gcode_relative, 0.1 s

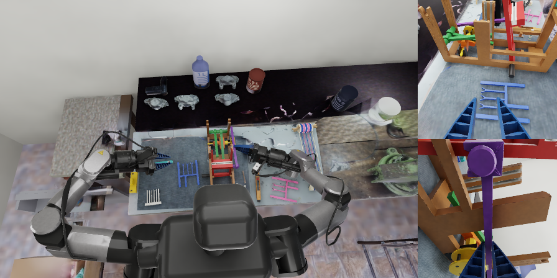R 415 -137 77, 34 94 -6, 17 0 99, 8. L 344 178 151, 15 -85 -50, -98 -17 0, 24. Camera 21 -1 1133, 39 -1 -92, -6 -100 -2

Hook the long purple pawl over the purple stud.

T1 G91 G1 X0.0 Y0.4 Z-0.1 A0.0 B0.0 C0.0 S0.0
T2 G91 G1 X0.0 Y0.0 Z0.0 A0.0 B0.0 C0.0 S23.5
